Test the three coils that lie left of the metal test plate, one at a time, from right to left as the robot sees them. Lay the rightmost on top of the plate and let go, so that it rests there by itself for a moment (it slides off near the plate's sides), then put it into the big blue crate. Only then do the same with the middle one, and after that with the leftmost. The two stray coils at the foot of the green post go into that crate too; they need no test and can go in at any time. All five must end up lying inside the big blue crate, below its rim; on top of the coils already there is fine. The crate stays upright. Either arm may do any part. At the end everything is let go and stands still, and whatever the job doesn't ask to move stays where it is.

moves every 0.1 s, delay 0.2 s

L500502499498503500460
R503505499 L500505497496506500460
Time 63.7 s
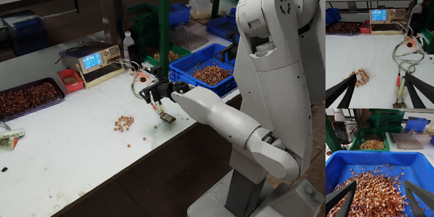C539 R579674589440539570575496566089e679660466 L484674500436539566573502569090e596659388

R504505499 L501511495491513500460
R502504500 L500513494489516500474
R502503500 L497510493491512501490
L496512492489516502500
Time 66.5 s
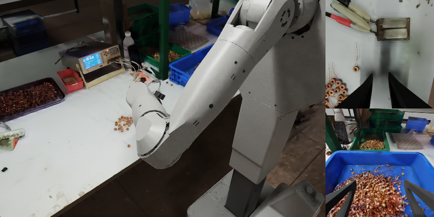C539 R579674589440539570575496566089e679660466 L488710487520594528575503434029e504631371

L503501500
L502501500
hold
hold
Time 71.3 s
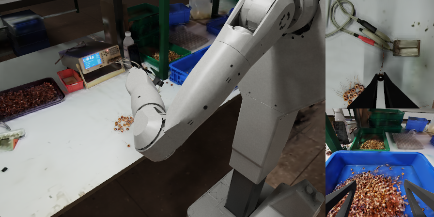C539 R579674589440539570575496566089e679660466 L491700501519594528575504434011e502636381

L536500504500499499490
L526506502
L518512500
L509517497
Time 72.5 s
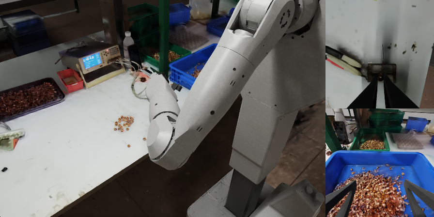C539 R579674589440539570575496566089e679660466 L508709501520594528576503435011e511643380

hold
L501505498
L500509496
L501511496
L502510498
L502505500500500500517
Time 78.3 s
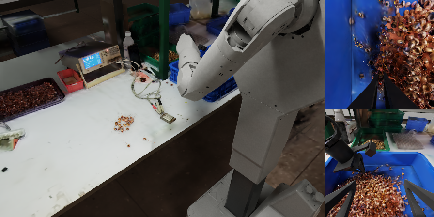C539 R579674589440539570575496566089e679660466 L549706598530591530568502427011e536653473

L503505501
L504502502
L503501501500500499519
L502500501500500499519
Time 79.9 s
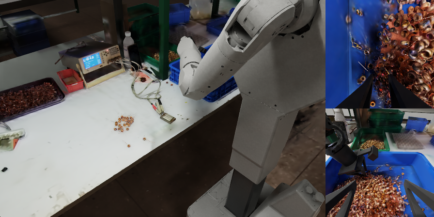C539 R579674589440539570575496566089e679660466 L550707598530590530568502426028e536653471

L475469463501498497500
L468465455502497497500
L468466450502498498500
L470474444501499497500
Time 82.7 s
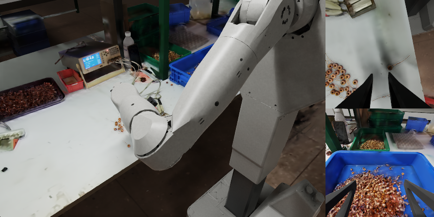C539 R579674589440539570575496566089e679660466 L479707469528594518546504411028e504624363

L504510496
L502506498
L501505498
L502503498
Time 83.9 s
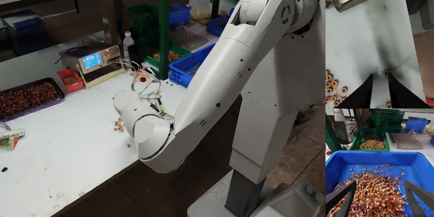C539 R579674589440539570575496566089e679660466 L480712468528594518546504411028e506626363

L505510495
L503507497
L501507498
L501505498500500500472
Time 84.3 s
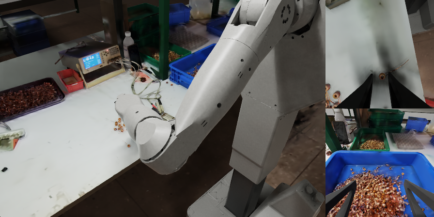C539 R579674589440539570575496566089e679660466 L481715466529594518546503411028e506626362

L501502499500500500472
L501500500500500500486
L501500500500500500490
L500500500500499500490
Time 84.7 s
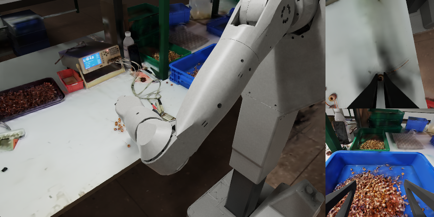C539 R579674589440539570575496566089e679660466 L482716466529594518546503411011e507627362

L500500499500499500490
hold
hold
hold
hold
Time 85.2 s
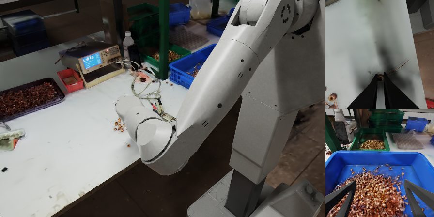C539 R579674589440539570575496566089e679660466 L482716466529594518546503411011e507626362

L502490502500498500490
L503481505500496500490
L509469513500494500490
L510462519500492500490
L521469536500490500490
L529480548500488500490
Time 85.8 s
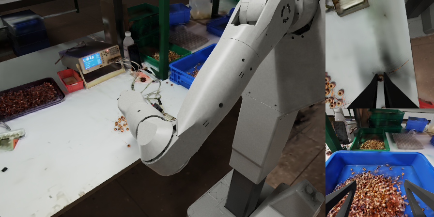C539 R579674589440539570575496566089e679660466 L485706470527594521554503416011e508627362

L535489558502488500490
L534490561503489499490
L526493552502490500490
L521494545502491500490
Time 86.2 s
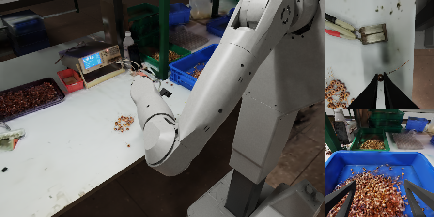C539 R579674589440539570575496566089e679660466 L498702488523594524568502426011e511636370

L516501531502493500490
L513507520501495500490
L509513509501497500490
L508517502500498500490
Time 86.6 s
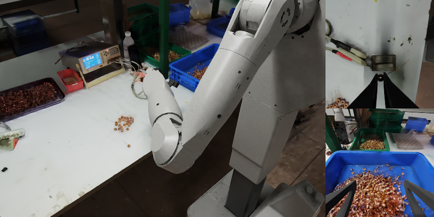C539 R579674589440539570575496566089e679660466 L505702500521594527575503433011e515645379

L506514499
L504510499
L502506501
L500504501
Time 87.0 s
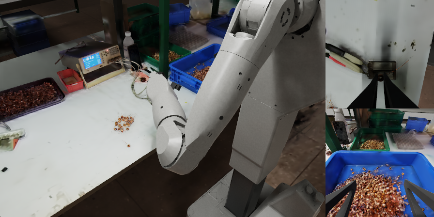C539 R579674589440539570575496566089e679660466 L507708500520594527576502435011e518647380

L501502501
Le505503500
Le505503500
hold
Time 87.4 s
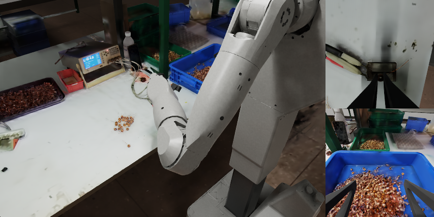C539 R579674589440539570575496566089e679660466 L507709501520594528576503435011e519648380

hold
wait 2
L501504499
L502508499
L504510498
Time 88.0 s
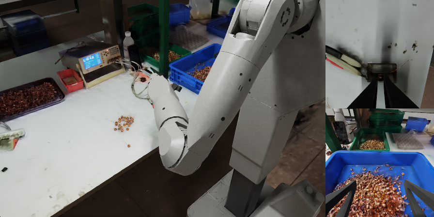C539 R579674589440539570575496566089e679660466 L507709501520594528576503435011e520649380

L505510498
L504506499500500500517
L503503500500500500517
L502501501500500500515
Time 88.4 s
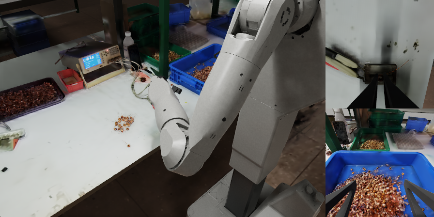C539 R579674589440539570575496566089e679660466 L508712500520594527576503435012e521649380

hold
hold
hold
hold
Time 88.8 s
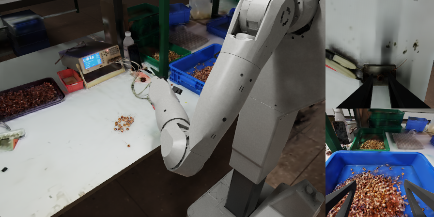C539 R579674589440539570575496566089e679660466 L509712500520594527576503435027e521649380

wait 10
L500500500500500500474
L500500500500500500474
L500500500500500500487
L500500500500500500490
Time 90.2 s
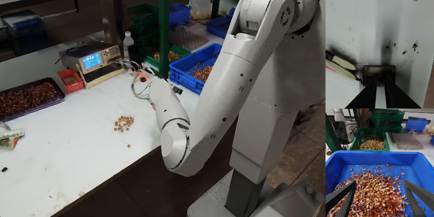C539 R579674589440539570575496566089e679660466 L509712500520594527576503435011e521649380

L500500500500500500490
L500500500500500500490
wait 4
L500490500
L500480500501500499490
L500465503502501498490
L499456504502501498490
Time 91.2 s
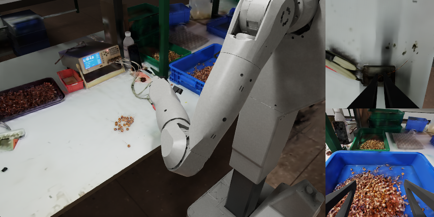C539 R579674589440539570575496566089e679660466 L510710501521594528576503435011e520649380

L506459521503502497490
L513464540503502497490
L519474558504502497490
L525480566505502496490e506525561
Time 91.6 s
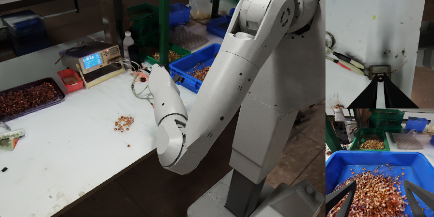C539 R579674589440539570575496566089e679660466 L512695507525592530575501434011e518649386

L524484567505502495490e511524564
L525485568504502495490
L527486569504502495490
L524483569505502496490
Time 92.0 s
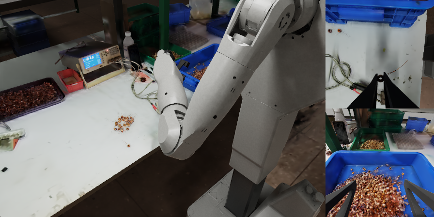C539 R579674589440539570575496566089e679660466 L524690535532589533572500431011e520657410

L524487567504502496490
L524491566503502497490e520506565
L526500566500501500490e523503567
L528506568498502502490e523497569
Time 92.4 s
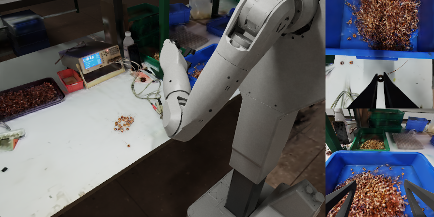C539 R579674589440539570575496566089e679660466 L533687559536586536571500429011e525660434

L530517568497502503490e523493570
L526520568498502504490e525489568
L521525560498502504490
L518528552497502503490
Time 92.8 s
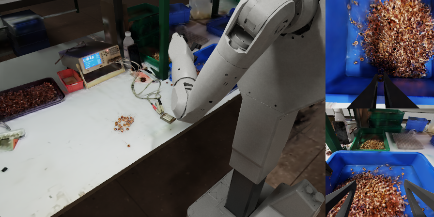C539 R579674589440539570575496566089e679660466 L541694580533589532569500428011e532659454

L515524539
L511519530499501501490
L509516517
L506516509
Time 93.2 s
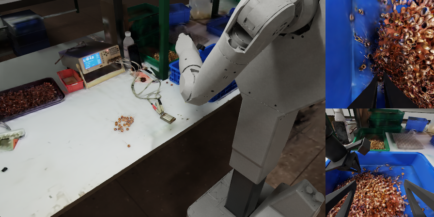C539 R579674589440539570575496566089e679660466 L548704596531590529568501427011e540655471

L504512503
L503510501
L503506500
L503503501e494499499
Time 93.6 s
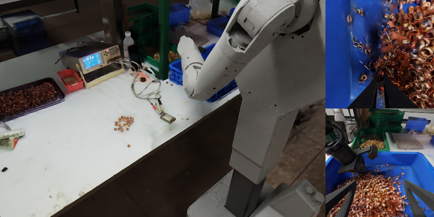C539 R579674589440539570575496566089e679660466 L549710598530591529568501427011e543653475

L502502500500500500519e493499499
L499502498500500500519
L494501498499499500516
L495502497
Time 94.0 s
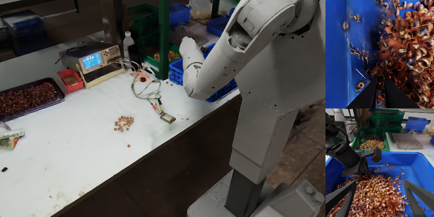C539 R579674589440539570575496566089e679660466 L552710600530590531567503426026e542653476

L496502497
L497502497
L497502497
L497502498
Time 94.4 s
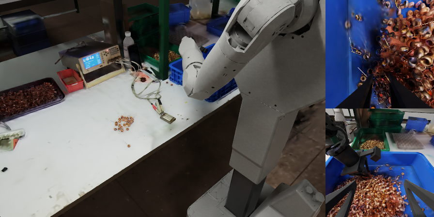C539 R579674589440539570575496566089e679660466 L551710600530590530567502426028e542653476

L498501499
hold
hold
hold
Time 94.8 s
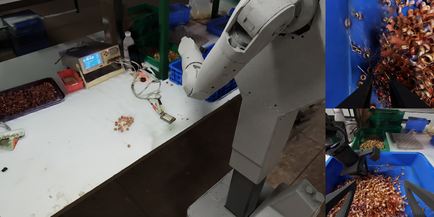C539 R579674589440539570575496566089e679660466 L551710599530591530567502426028e541654474

L496494493
L493487487501499499500
L486472476503499498500
L484464467503499497500
L479460458503499497500
L474460454503499497500
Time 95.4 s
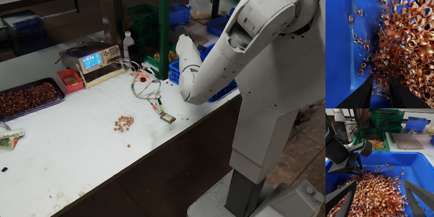C539 R579674589440539570575496566089e679660466 L546700591532589531568501427028e536656466

L472468448503499497500
L471476445503499497500
L471489441502499497500
L471497439502499497500e494507441
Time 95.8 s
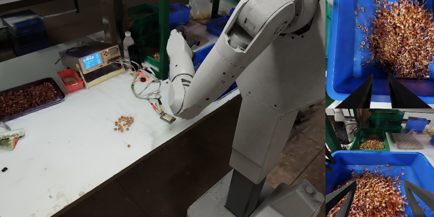C539 R579674589440539570575496566089e679660466 L533685569536586536570501429028e526659444

L470503439500497499500e498505441
L472507439498494501500
L474508439497493501500
L472507440497492501500
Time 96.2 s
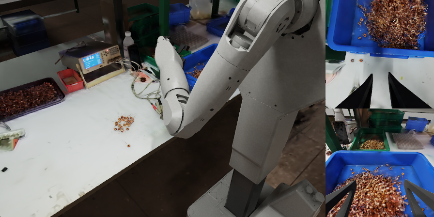C539 R579674589440539570575496566089e679660466 L521685549534586538574501433028e523660424

L469508440497492502500
L470508440498492502500
L472509440498492502500
L473510440497493501500
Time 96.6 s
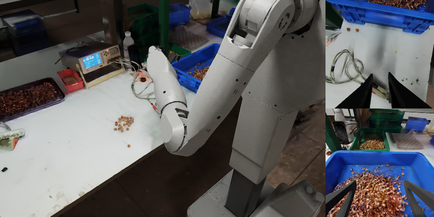C539 R579674589440539570575496566089e679660466 L505687523526588539583500444028e522657400

L474510440497493501500e515490453
L472509441497493502500e518490456
L472509440497492502500
L474510439497492501500
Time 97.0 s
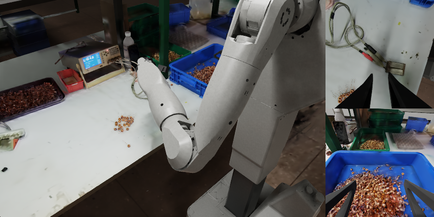C539 R579674589440539570575496566089e679660466 L493689503520590539588501453028e525652383

L472510439497492501500
L472509441497492501500
L474510443498493501500
L474511443498493501500
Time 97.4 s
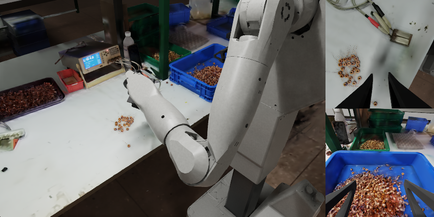C539 R579674589440539570575496566089e679660466 L479691479513592537593501464028e531647369

L477512448498493501500
L480512455498494500500
L486515467498495500500
L489518476499496500500
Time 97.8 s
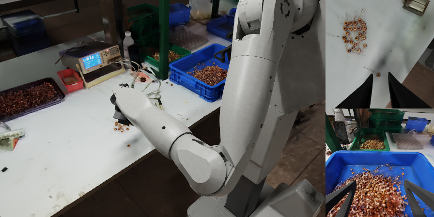C539 R579674589440539570575496566089e679660466 L466695456507594535597502475028e536642359

L496523491500497501500
L503529502500497500500
L506527508
L506522510
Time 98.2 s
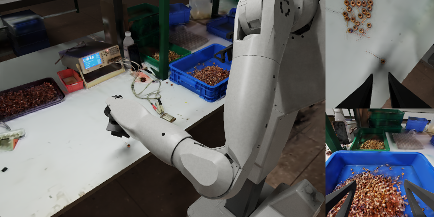C539 R579674589440539570575496566089e679660466 L465705451505594533598502479028e539643359

L500512508
L500507506
L501505506
L504505505
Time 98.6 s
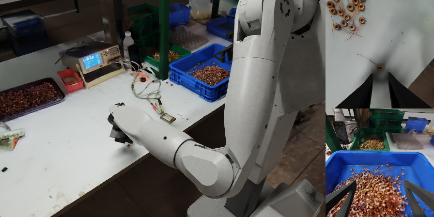C539 R579674589440539570575496566089e679660466 L464710453505594533598502480028e540645361

L503503505
L502501504
L501500504
L502500504
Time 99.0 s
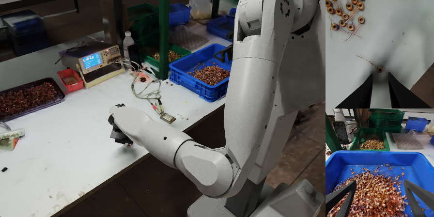C539 R579674589440539570575496566089e679660466 L465711453505594533598502480028e540645361

L502500504
L502500503
L501500502
hold
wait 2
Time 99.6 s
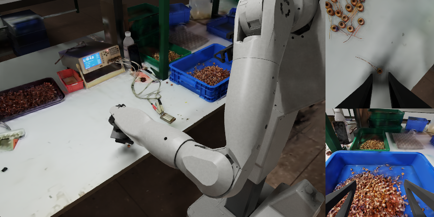C539 R579674589440539570575496566089e679660466 L465711454505594534598502480028e540646362

L500505501
L498510501
L498511502
L499509501
L500507502
L500507501
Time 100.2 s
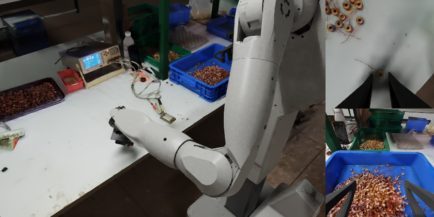C539 R579674589440539570575496566089e679660466 L465715455505594534598502480028e540647363

L500505500500500500472
L499501500500500501472
L499500500500500501486
L500500499500500500490
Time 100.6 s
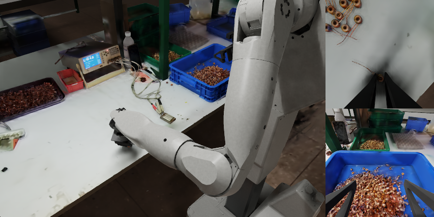C539 R579674589440539570575496566089e679660466 L465716455504594534598503480011e541647364

L500501499500500500490
L500500499500500500490
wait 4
L503491503500502500490
L506481506500504500490
L513468515500507500490
L518462520499509500490
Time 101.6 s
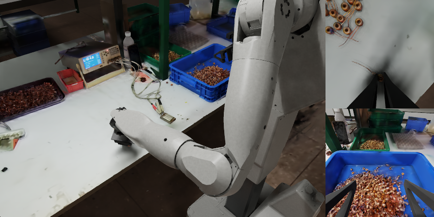C539 R579674589440539570575496566089e679660466 L466713457505593535597504477011e540647363

L528469534499512501490
L537482545500514501490
L541489554501514500490
L538491554500513501490
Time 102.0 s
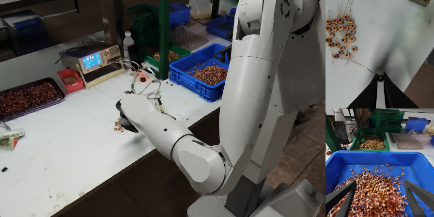C539 R579674589440539570575496566089e679660466 L481703471512594532591503460011e534646365

L535491553500513501490e477508527
L533490552501512501490e478509530
L526492544501510501490
L522494538501509501490
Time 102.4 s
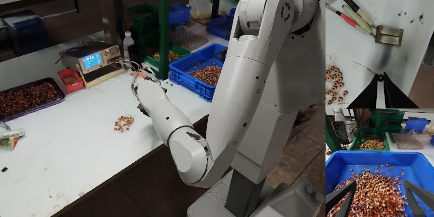C539 R579674589440539570575496566089e679660466 L497702490518594529584502445011e529649373

L518501526501507501490
L515508517501505500490
L511515506
L509519500499502500490
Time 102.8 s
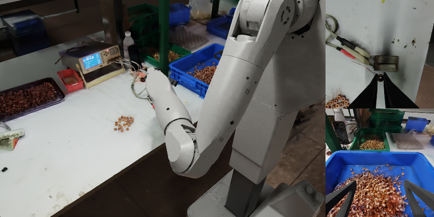C539 R579674589440539570575496566089e679660466 L504702501519594529577504437011e526652381

L506514499
L504510498
L502507499
L502506499
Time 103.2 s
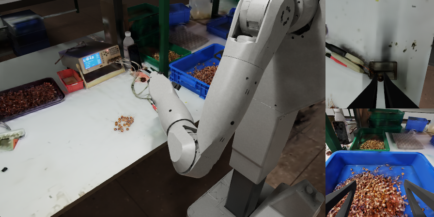C539 R579674589440539570575496566089e679660466 L507708501520594528576503435011e528653382

L502504499
L501502499
hold
hold
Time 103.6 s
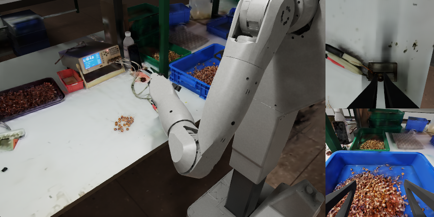C539 R579674589440539570575496566089e679660466 L507709501520594528576503435011e528654382

L502505499
L504509499
L506511499
L506510499
L503505499500500500517
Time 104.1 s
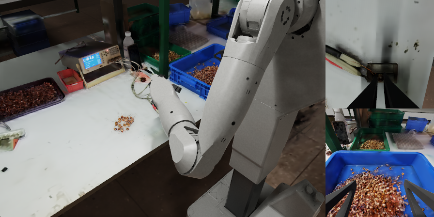C539 R579674589440539570575496566089e679660466 L508712501520594528576503435011e529654382

L500501500500500500517
L500500500500500500515
hold
hold
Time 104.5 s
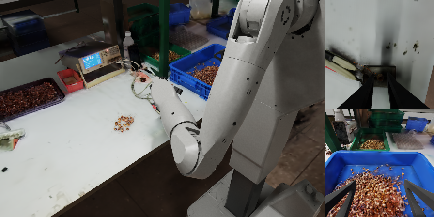C539 R579674589440539570575496566089e679660466 L509713500520594528576503435027e530654382

hold
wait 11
L500500500500500500473
L499500500500500500473
L499500500500500500487
